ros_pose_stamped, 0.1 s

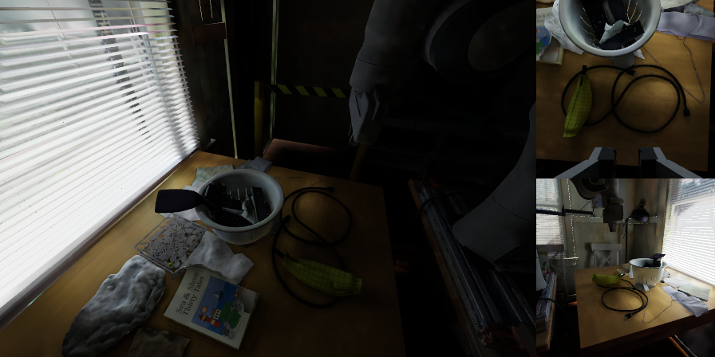R 405 7 372, 6 -2 -100, 3 -100 2, 15. Camera 484 485 607, 19 -75 -63, -97 -26 1
pose: {position: {x: 0.4052, y: 0.0073, z: 0.3718}, orientation: {x: 0.999, y: 0.016, z: 0.029, w: 0.010}}
gripper: {position: 0.0155}

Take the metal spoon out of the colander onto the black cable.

pose: {position: {x: 0.4319, y: 0.0088, z: 0.3646}, orientation: {x: 0.998, y: 0.026, z: 0.043, w: 0.026}}
gripper: {position: 0.0157}
